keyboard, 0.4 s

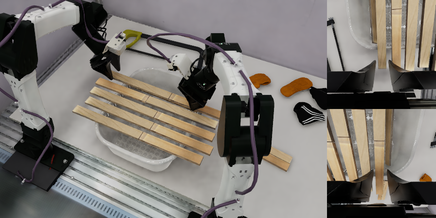R 101 751 638, -44 87 25, 44 -3 90, 38. L -166 750 771, 62 74 -27, -46 6 -89, 41. Camera 904, 0 78 63, 100 0 0

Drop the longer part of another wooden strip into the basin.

R> f3 x1 L> d1 f7 k1 x1
